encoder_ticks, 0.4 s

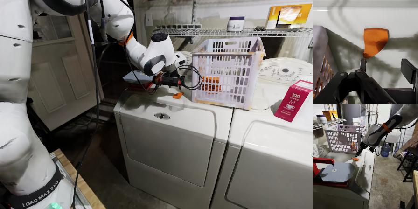R joints -6 23 8 -118 17 171 -30, 714 19 66, 50 11 -86, -27 96 -3, 59. Camera 44 -455 449, 62 58 -52, 67 -75 -4
1981,2306,2142,707,2239,3999,1706,59

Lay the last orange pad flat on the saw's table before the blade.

1943,2347,2173,724,2265,4015,1686,59
